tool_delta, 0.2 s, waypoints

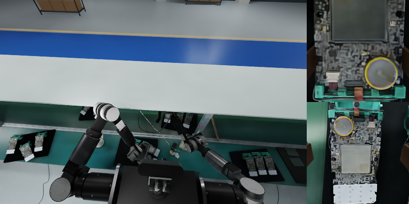R 158 1092 747, 20 86 48, 97 -9 -25, 74. L -62 1146 319, 3 100 1, -31 2 -95, 65. Camera 1195, 1 78 63, 100 -1 0

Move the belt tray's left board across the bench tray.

R501500500 L491493439508507520460
